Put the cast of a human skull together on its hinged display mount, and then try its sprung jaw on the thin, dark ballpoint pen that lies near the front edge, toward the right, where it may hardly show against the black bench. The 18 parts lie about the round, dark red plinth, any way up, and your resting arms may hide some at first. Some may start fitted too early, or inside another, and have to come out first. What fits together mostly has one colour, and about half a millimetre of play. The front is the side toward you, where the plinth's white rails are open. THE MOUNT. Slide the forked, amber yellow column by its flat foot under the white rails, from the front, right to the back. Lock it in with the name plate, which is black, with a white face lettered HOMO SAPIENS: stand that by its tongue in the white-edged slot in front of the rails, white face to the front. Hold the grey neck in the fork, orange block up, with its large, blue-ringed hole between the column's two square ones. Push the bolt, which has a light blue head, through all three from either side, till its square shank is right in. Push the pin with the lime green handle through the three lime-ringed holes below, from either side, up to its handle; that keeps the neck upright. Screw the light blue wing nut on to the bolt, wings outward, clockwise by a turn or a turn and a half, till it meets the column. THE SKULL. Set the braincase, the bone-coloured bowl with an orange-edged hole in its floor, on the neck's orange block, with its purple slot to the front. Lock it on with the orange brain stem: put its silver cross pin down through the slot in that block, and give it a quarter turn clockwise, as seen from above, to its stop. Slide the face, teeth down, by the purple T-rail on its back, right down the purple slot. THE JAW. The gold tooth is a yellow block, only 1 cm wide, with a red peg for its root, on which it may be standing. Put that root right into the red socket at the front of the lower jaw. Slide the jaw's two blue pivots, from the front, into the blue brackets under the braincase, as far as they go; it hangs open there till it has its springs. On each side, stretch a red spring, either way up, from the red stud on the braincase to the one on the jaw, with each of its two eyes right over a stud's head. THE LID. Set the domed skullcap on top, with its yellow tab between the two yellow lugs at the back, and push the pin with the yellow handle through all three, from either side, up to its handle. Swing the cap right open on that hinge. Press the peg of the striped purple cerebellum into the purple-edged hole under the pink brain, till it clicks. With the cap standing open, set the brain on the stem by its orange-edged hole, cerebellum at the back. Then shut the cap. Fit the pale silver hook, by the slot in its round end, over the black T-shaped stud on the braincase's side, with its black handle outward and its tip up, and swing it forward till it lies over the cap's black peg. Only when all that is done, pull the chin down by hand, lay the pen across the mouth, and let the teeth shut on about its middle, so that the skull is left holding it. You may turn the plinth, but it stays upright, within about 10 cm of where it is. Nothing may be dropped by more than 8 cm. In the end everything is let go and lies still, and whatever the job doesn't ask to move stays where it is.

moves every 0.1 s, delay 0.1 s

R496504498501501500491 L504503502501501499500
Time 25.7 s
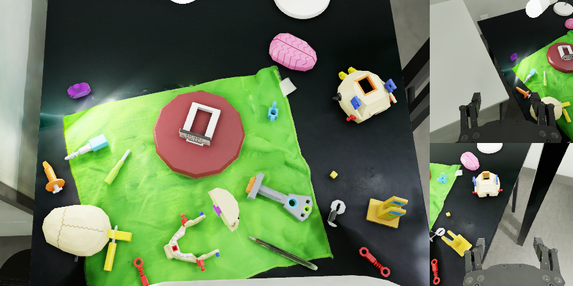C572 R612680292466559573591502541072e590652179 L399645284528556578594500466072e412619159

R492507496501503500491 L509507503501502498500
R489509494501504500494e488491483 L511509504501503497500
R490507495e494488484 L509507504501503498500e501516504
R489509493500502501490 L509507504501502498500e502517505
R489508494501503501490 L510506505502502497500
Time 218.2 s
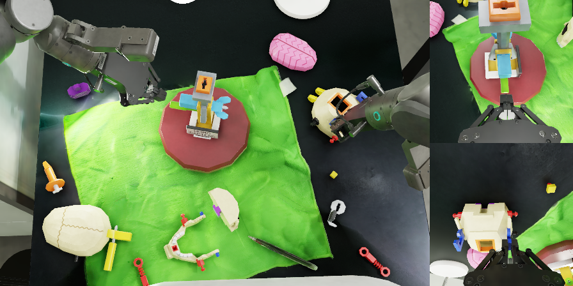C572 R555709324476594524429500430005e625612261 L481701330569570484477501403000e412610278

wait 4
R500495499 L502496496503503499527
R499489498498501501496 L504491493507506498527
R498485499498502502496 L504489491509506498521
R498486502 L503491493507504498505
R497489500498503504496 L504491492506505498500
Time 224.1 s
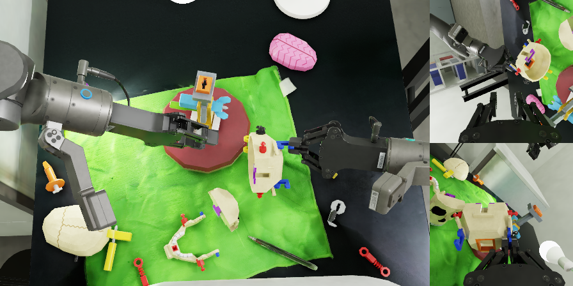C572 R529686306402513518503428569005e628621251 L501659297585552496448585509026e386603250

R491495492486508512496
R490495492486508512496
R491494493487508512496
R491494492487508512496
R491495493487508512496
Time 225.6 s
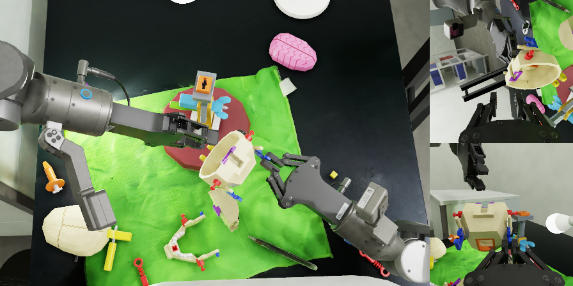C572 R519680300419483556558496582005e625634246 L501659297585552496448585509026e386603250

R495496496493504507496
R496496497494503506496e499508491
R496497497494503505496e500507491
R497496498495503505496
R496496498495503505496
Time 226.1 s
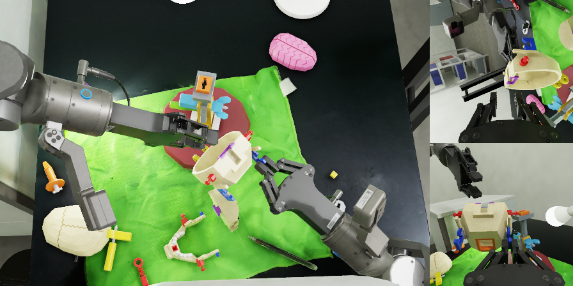C572 R517679298425482563562511577005e624637243 L501659297585552496448585509026e386603250

R497496499495503504496
R497496498495502504496
R497497498496502504496
R497497498496502504496e499506492
R497497498495502504496e499507490
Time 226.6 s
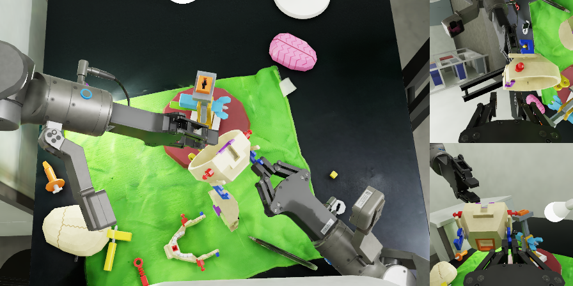C572 R516678298429482568565522573005e623639243 L501659297585552496448585509026e386603250

R497496498495503505496
R496496498495503505496
R496496498495502505496
R497496499496502504496
R498497499498501502496
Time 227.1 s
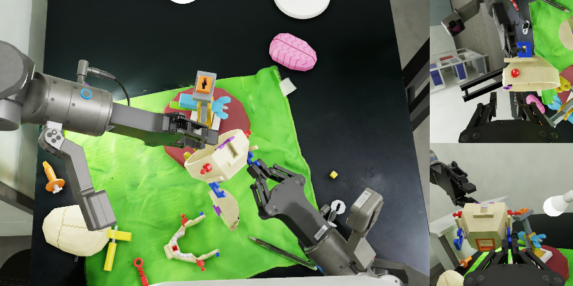C572 R515677297433483572566533568005e622641240 L501659297585552496448585509026e386603250

R499498499e500502495
Re500502495
hold
R500498501
hold
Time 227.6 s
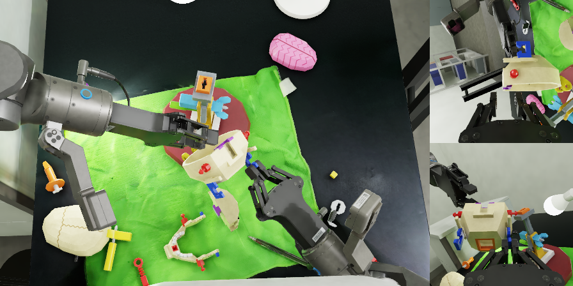C572 R514677296434483573566534567005e622642239 L501659297585552496448585509026e386603250

hold
hold
hold
hold
L503503500
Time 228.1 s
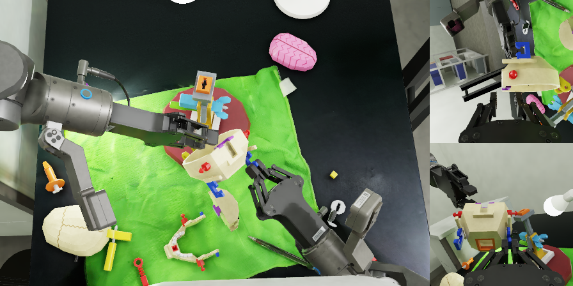C572 R514677297434483573566534567005e622642239 L501659297585552496448585509026e386603250

L506505499
L507505498
L506504498
L506505498
L505505498
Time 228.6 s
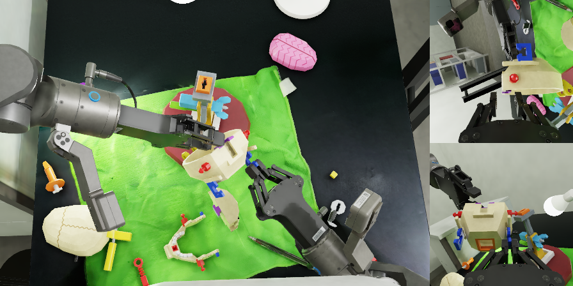C572 R514677297434483573566534567005e622642239 L503661297585552497448585509026e387604251

L505504498
L504503499
L504504499
L504504499
L503504499
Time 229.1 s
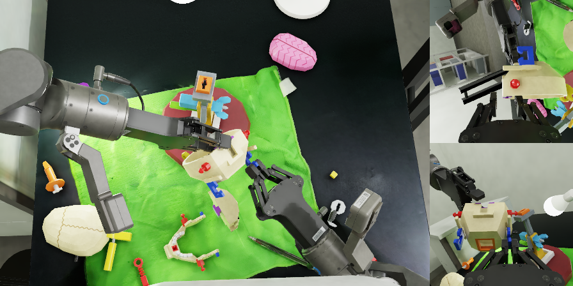C572 R514677297434483573566534567005e622642239 L505662297585552496448585509026e388604253

L503503499
L503503500
L503503499
L503504500
L503504500
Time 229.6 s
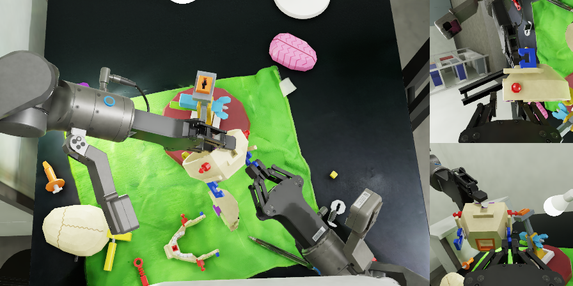C572 R514677297434483573566534567005e622642239 L507663297585552496448585509027e389605254

L503504500
L502504500
L502503500
L501502500499501500474
L501502500499501500474
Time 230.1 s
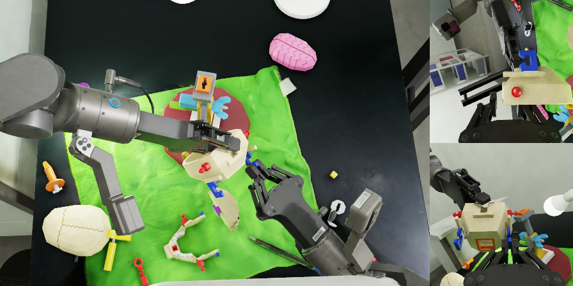C572 R514677297434483573566534567005e622642239 L508664297585552496448585509021e389605255

L500502500500500500485
L500500499500500500488
L500500499500500500488
L500500500500500500488
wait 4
R500500500500500500515
R499500499500500500515
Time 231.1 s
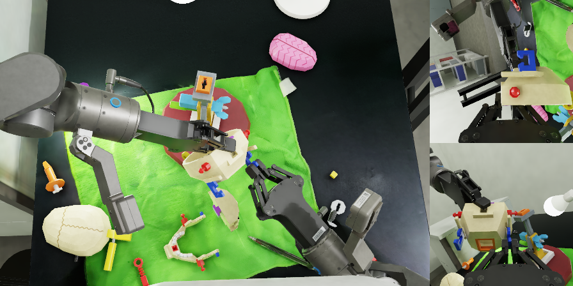C572 R514677297434483573566534567005e622642239 L508664297585552496448585509013e390605256

R503501495500500500513
R508502491
R511503490
R508502493e505498487
R508502492e505498486
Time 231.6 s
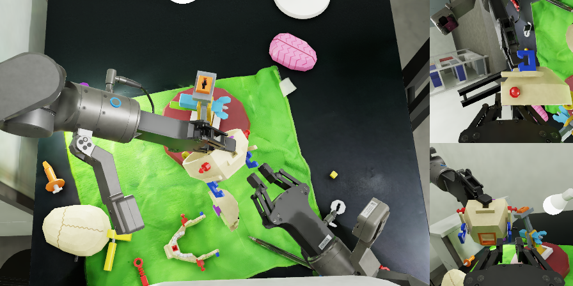C572 R517677293434483573565534568019e623641237 L508664297585552496448585509013e390605256

R511502492
R511502490
R508501493
R504501497 L499499502506505501490
L497497505513509502490
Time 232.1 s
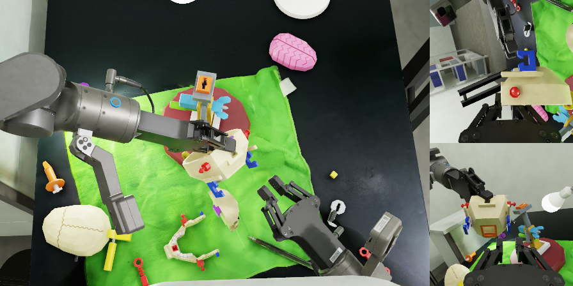C572 R520678289434483573565534567019e625640232 L508665297585553495448585511013e390605256

Re501501492 L496495508516511502490
Re501501491 L496495509516511502490
L496495509516511502490
L496495508516511502490
L496495508515511502490
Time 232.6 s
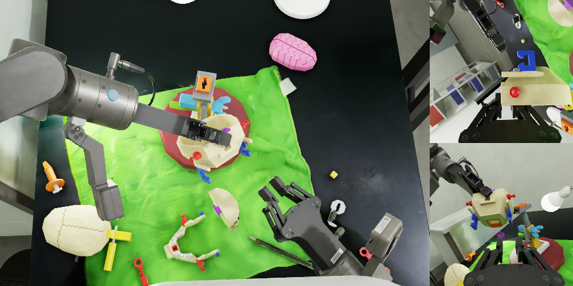C572 R521678289434484573566534567019e625640230 L506663299582556494451577541013e390605257

L495495509515511502490e501505502
L495495510515511502490e501506502
L496496509515511502490
Re500502491 L496497508515512502490
Re500502490 L496497510515512502490
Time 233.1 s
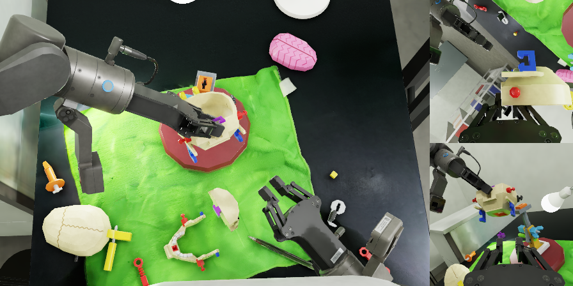C572 R521678289434483573565534567019e625640230 L504662303579561493462557573013e391606258

L496497511515512502490
L496498511514512502490
L496500511514513502490
L495500511514513502490
L495500511513513502490
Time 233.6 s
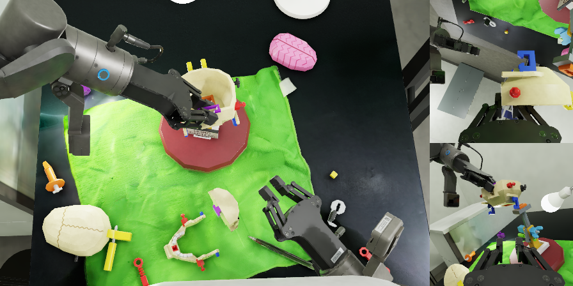C572 R521678289434483573566534567019e625640228 L502661308575565491481534592013e393603261

L495501511513513502490
Re500502492 L495501511512513501490
Re500502491 L496501511511512501490
L497502509508508501490
L497502507507507501490e503503504
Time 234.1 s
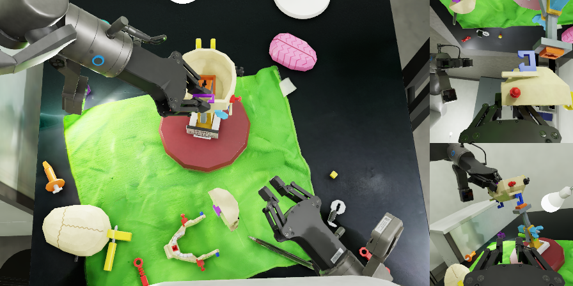C572 R521678289434483573566534567019e625640226 L500661312572569489504513599013e396601265

L497503507507507501490
L499502507506507501490
L499503506506506501490
L499504505504503500490
Re499501492 L499505502
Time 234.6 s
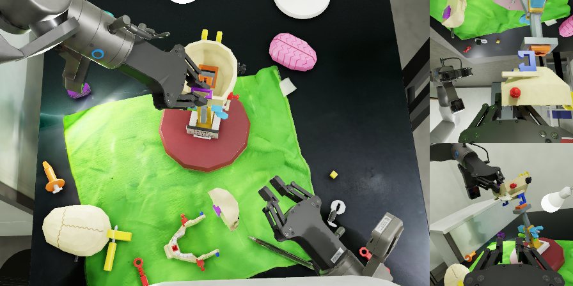C572 R521678289434483573566534567019e625641226 L499662315570571488515502599013e398601267

Re499502492 L499505501
L499505502
L499505502500500500490
L499505502
L499505502501501501490
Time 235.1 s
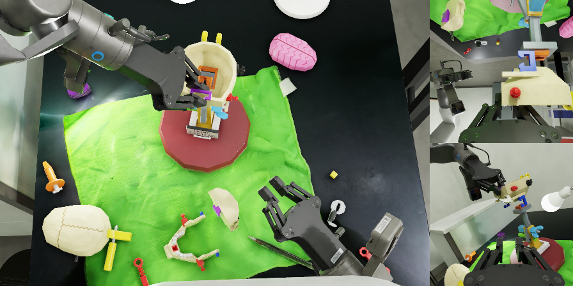C572 R521678289434483573566534567019e625641224 L499664315570571488516501599013e398602267

L500505502
L500505501
Re499502492 L499505501
Re499502491 L499505502
L499505503e501495501
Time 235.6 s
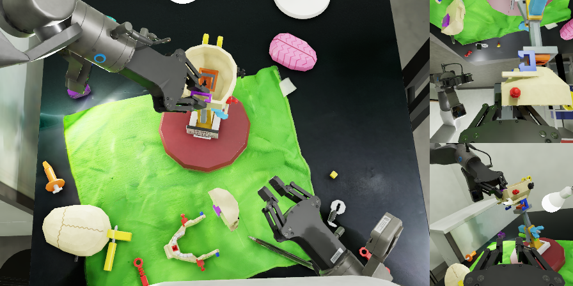C572 R520678289433483573565534568019e624641223 L499666315569571487518501598013e398602267

L499505502e501494502
L499502502
L500500502
L500500502
L500500502
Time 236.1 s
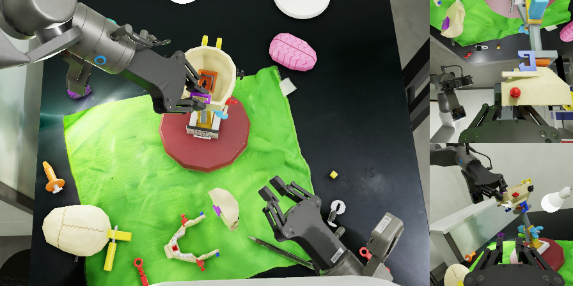C572 R521678289434483573566534567019e624641222 L498668315569571487518501598013e399601268

hold
hold
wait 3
L498500501500501499490
L497501501
L496502501
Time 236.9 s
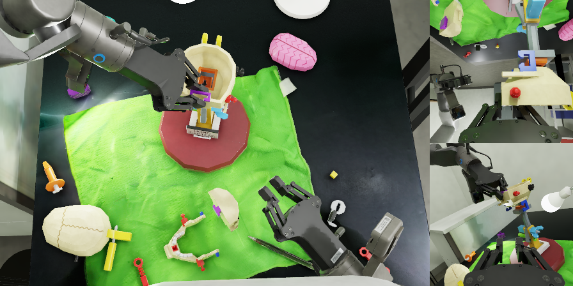C572 R521678289434483573566534567019e624641221 L498667316570571487518500598013e399601268

L497502500
L498503500
L499503499
L499504499
L499503500
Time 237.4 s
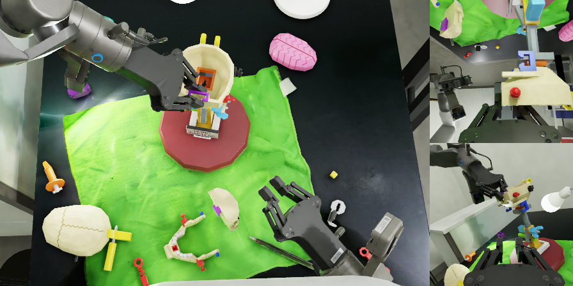C572 R521678289434483573566534567019e624641221 L498668316570571487518501598013e399601268

L499503500
L499504500
L499505500
L500505500
L500505499
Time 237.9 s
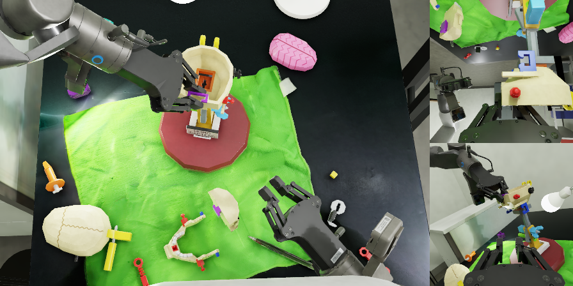C572 R521678289434483573566534567019e624641221 L497669316570571487518501598013e399602268

L500505499
L500505499
L500505499e501496501
L499505500e501496501
L499502500
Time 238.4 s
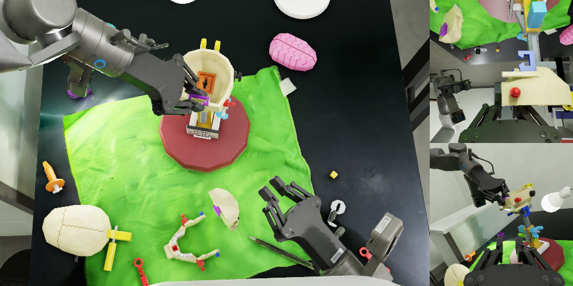C572 R521678289434483573566534567019e624641221 L498671316570570487518500598013e399602268

L499502500
L499502499
L499502499
L499502499
L499502499
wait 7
L500501500500500500514
L500500501501500500509
L496495501500500500507
L493490501
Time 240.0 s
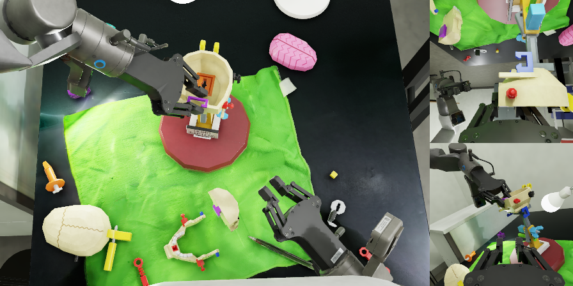C572 R521678289434483573566534567019e624641221 L497672316569571487518500598021e399601268

L491487503
L494490503
L494490503
L491488502500499499500
L489486502
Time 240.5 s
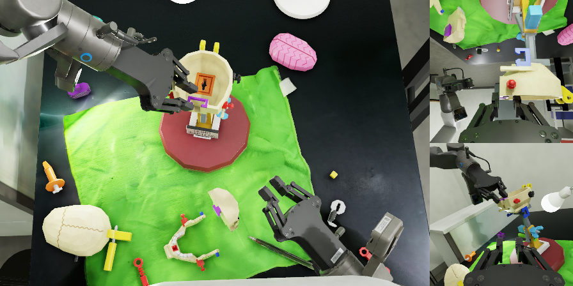C572 R521678289434483573566534567019e624641221 L493668317569571487518501598021e397600266

L492489501501499499500
L492493499499494500505
L489495498497490501505
L486496497497489501500
L491496498499493500500
